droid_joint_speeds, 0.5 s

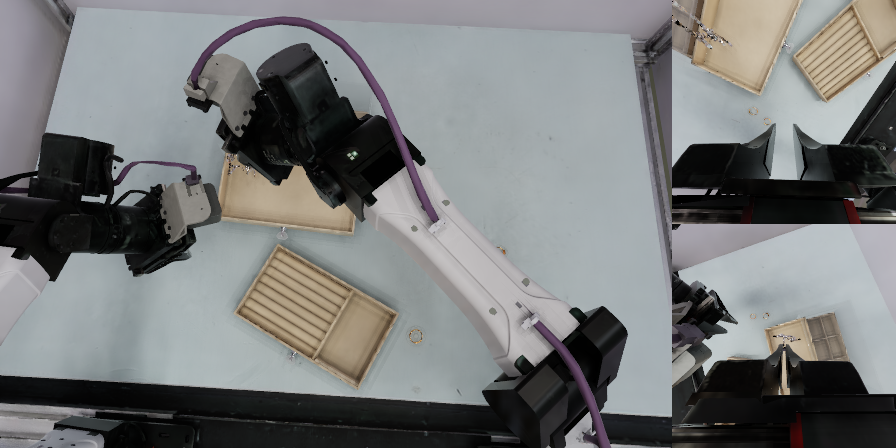R joints 42 127 122 -33 -24 -16, 395 140 202, 25 78 -57, 95 -32 -2, 4. L joints -4 84 63 -52 29 57, 287 229 126, 22 -50 -84, -91 -41 1, 26. Camera 147 1 753, 28 2 -96, 6 -100 0

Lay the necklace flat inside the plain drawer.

[-0.02, -0.04, -0.24, 0.03, 0.02, -0.08, 0.99, 0.00, 0.00, 0.00, 0.00, 0.00, 0.00, 0.70]
